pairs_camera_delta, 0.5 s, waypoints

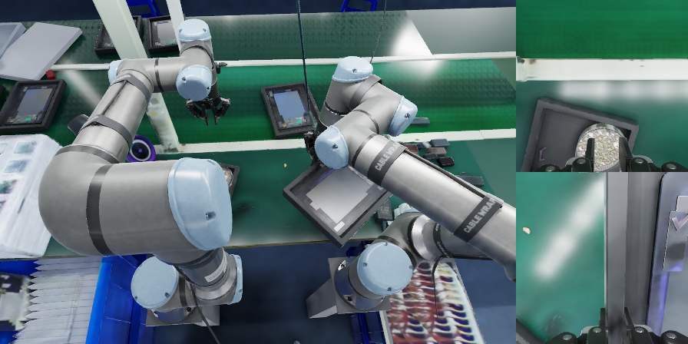R 175 -22 839, -10 65 75, 67 61 -43, 15. L -153 -170 927, 0 53 85, 100 -5 3, 25. Camera 936, 0 -52 -85

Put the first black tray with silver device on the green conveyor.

R: position x=+55 y=-41 z=-29 rotation rx=-0.1 ry=+4.5 rz=+7.4 grip=-15 | L: position x=+0 y=+0 z=+0 rotation rx=+0.3 ry=+0.1 rz=+0.2 grip=-1
